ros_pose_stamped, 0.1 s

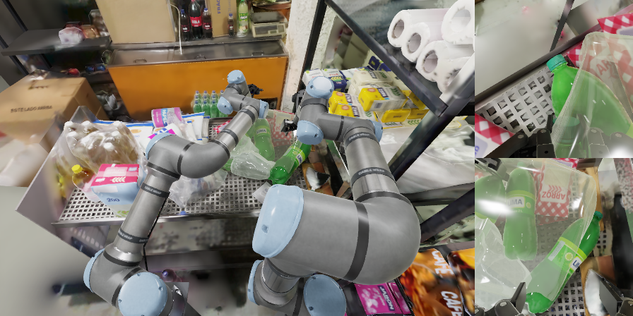R 584 -253 272, 35 0 -94, 0 -100 0, 88. L 882 -84 104, 19 -29 -94, -49 -86 17, 32. Camera -120 -25 940, 65 2 -76, 1 -100 -2
right_pose: {position: {x: 0.5842, y: -0.2529, z: 0.2716}, orientation: {x: -0.984, y: 0.002, z: -0.177, w: 0.001}}
right_gripper: {position: 0.0876}
left_pose: {position: {x: 0.8825, y: -0.0842, z: 0.1043}, orientation: {x: 0.955, y: -0.241, z: 0.128, w: 0.119}}
left_gripper: {position: 0.0317}

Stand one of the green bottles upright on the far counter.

right_pose: {position: {x: 0.5842, y: -0.2529, z: 0.2717}, orientation: {x: -0.984, y: 0.002, z: -0.177, w: 0.001}}
left_pose: {position: {x: 0.8826, y: -0.0841, z: 0.1073}, orientation: {x: 0.955, y: -0.241, z: 0.127, w: 0.119}}
left_gripper: {position: 0.0000}
